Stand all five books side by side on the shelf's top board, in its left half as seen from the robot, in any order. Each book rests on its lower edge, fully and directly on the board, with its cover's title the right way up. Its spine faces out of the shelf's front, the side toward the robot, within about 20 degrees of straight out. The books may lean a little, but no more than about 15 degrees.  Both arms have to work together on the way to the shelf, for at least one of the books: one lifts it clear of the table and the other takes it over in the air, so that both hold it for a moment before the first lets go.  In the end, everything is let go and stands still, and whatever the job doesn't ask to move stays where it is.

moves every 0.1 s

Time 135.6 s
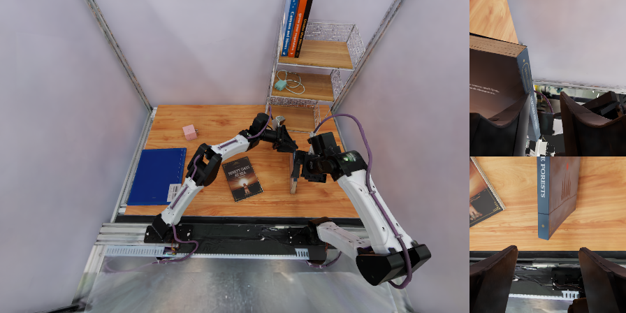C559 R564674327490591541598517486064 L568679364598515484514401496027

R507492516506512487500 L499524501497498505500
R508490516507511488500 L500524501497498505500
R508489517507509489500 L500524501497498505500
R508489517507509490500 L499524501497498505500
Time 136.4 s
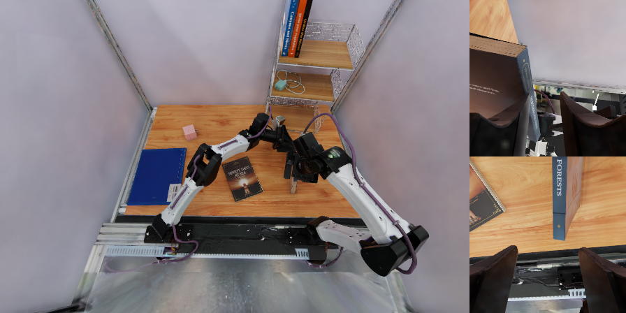C559 R559675327499592539598509482064 L568679364598515484514401496027

R514488517508507492500 L499524502497498505500
R514488517508506493500 L499524502497498505500
R514488517508506493500 L499524501497498505500
R514488517508505493500 L499524501497498505500
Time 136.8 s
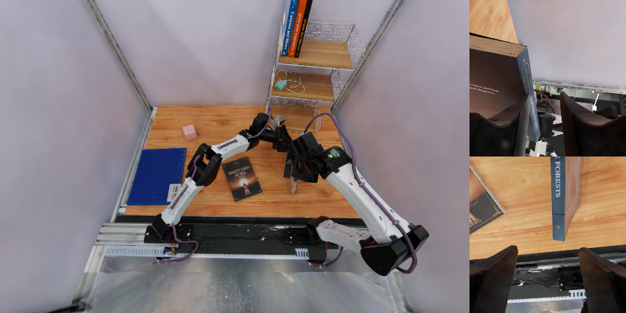C559 R559674328500592540598508481064 L568679364598515484514401496027

R513489516507505493500 L499524501497498505500
R512493512506504494500 L499524502497498505500
R510496508504503495500 L499524501497498505500
R508499505503502496500 L499524501497498505500
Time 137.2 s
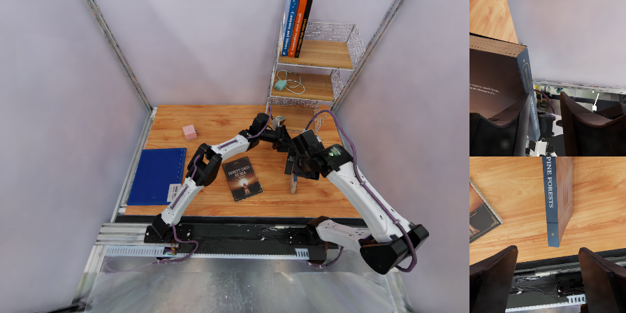C559 R561672330505590544598505478064 L568679364598515484514401496027

R505499504502502498500 L499524502497498505500
R502499503 L499524501497498505500
R500500502 L499524501497498505500
L499524501497498505500
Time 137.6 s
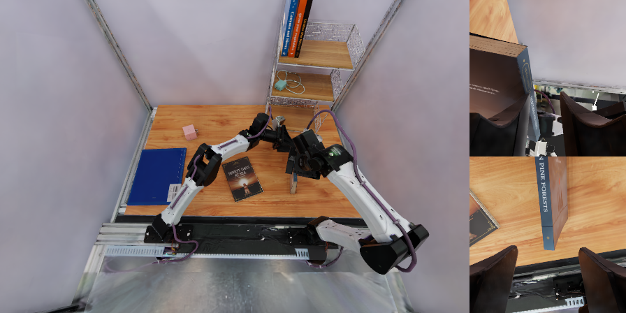C559 R562672331508589545597503477064 L568679364598515484514401496027

L499524501497498505500
L499524501497498505500
L499524501497498505500
L499524501497498505500
R500510502499496495490 L499524501497498505500
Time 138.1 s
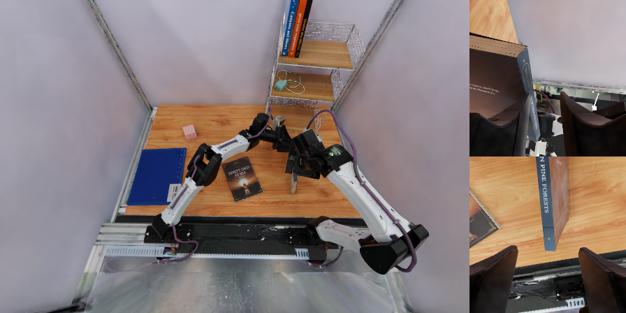C559 R562672331508589546597504477063 L568679364598515484514401496027

R501519505498492488490 L499524501497498505500
R503529508498492486493 L499524501497498505500
R505538508497491486500 L499524501497498505500
R506540508498493490500 L499524501497498505500
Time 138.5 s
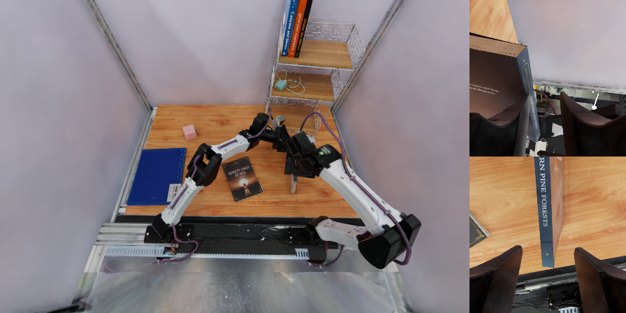C559 R563679334514589544598494481054 L568679364598515484514401496027

R506537510500495494500 L499524501497498505500
R505530510501496496500 L499524501497498505500
R504525509501497497500 L499524501497498505500
R503516506501497498500 L499524501497498505500
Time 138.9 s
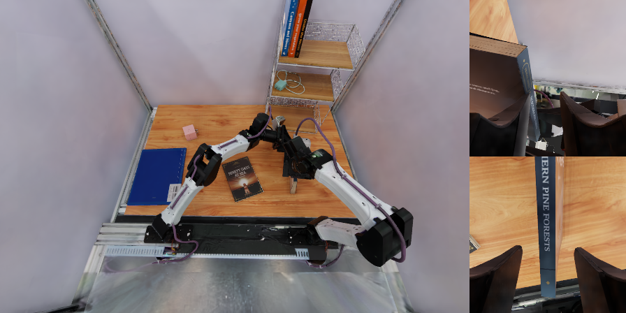C559 R564687336515588545598492483054 L568679364598515484514401496027

R503511503500497498500 L499524501497498505500
R503508499499498498460 L499524501497498505500
R503507497498498497460 L499524501497498505500
R503508495497498497460 L499524501497498505500
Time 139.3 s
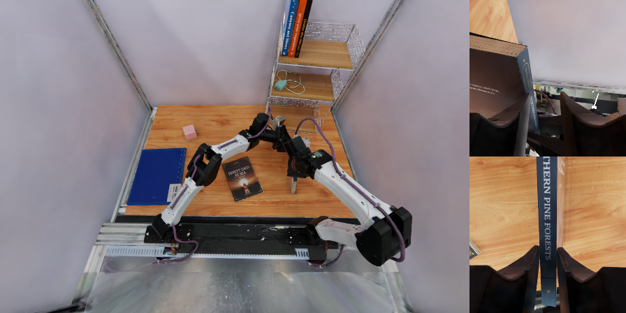C559 R564688338515587547598492484015 L568679364598515484514401496027

R503508495497498498483 L499524501497498505500
R502508495497498499487 L499524501497498505500
R501508495498499499488 L498525502497498505500
R500508495498500500488 L498524502497498505500
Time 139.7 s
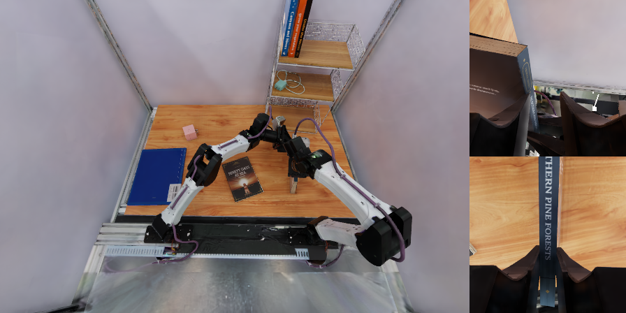C559 R564688338515587547599490486013 L569679364598515484514401496027

R500508496 L498524502497498505500
R500508496 L496518502497498505500
R500508496 L494512502497498505500
R500506495 L489501502497498505500
R500504495 L484489502497499505500
R500495492 L474484499497499505500
R499485490 L465478496498499504500
R499472488499500500490 L454475494
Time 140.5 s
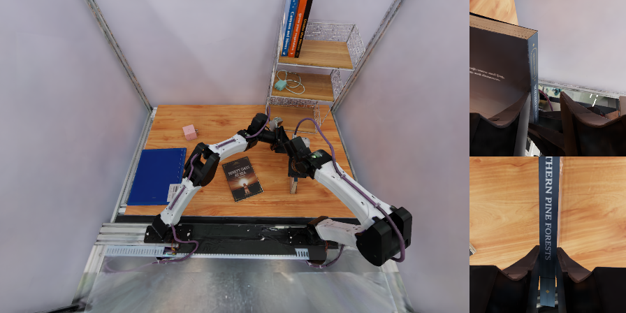C559 R565687337516587546598490486013 L564681362597521485522402502027

R500460487501501500490 L449470494
R500450493508500500490 L456456495506502495500
R499443501515500501490 L464442494509503491500
R501438508521500500490 L477438495511505489500
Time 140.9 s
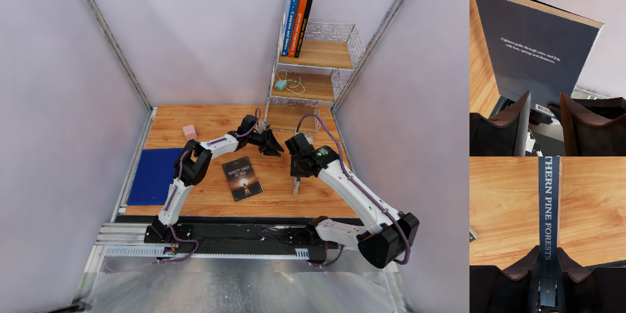C559 R564678334515587547599490487013 L552683362595527487528404508027

R504435512525501499490 L485446493511505489500
R506435516527501498490 L490454494510505490500
R507435517528501498490 L491460495508504491500
R508434519528501497490 L492459495508504491500
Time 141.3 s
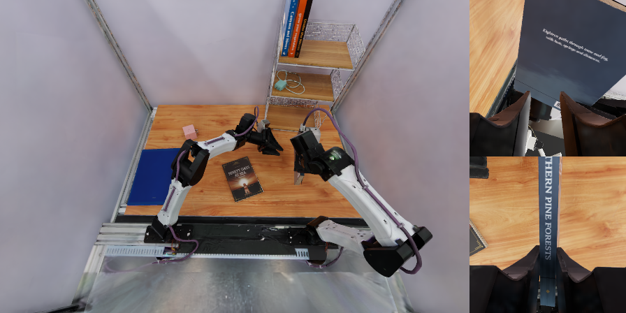C559 R565665337516578561599491486013 L551681362596526486527404507027

R507431521529501497490 L492458496508504491500
R506428524531500498490 L493459497509503491500
R505426526532500499490 L495463499508502492500
R505424527534500500490 L497474499506501494500
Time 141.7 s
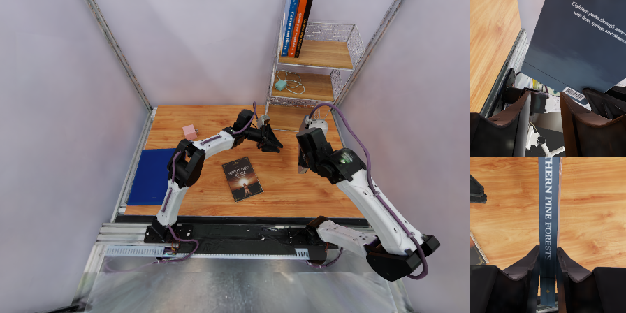C559 R567656340517568571598490486013 L550673361597521485522402502027

R504421527534501500490 L500489499503501497500
R504419528535501501490 L501503500
R503430522530501502490 L501510501
R503428522530501502490 L501510501498499502500
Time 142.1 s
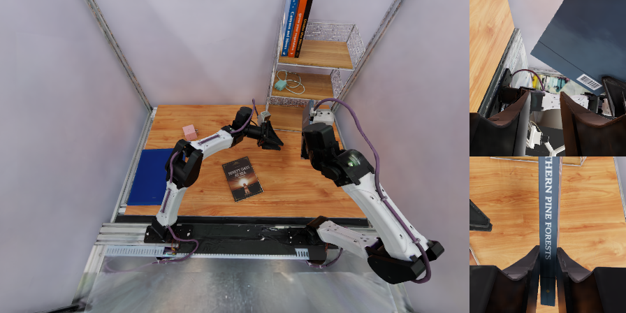C559 R567644347517552584598489486013 L549668361597517484517402497027

R505425521531501503490 L501510501498499502500
R506418524534502503490 L501510501498499502500
R505425519531502504490 L502509502
R507421519532503505490 L502508502
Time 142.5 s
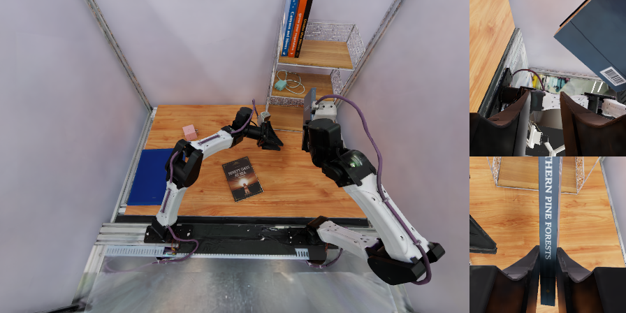C559 R567635352516540590599488488013 L549668360597518484517402497027

R508417519533502505490 L502508502
R508425515530502506490 L502508502
R507420517532502506490 L502507502
R505416517533500506490 L501506502
